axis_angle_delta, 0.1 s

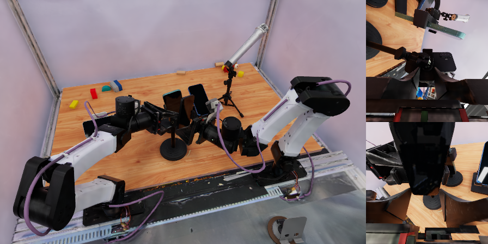R 176 16 155, 80 60 0, 56 -76 -33, 71. L 189 57 200, 45 -84 -30, 25 -20 95, 35. Camera -403 163 779, 69 -16 -70, -23 -97 0

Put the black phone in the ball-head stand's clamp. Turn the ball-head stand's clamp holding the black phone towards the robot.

right position: 1.6 -2.5 -0.4; rotation: -0.17 0.12 -0.98 11.1; gripper: 3.1
left position: -1.7 0.2 -1.9; rotation: 0.44 0.53 -0.72 4.7; gripper: 0.0
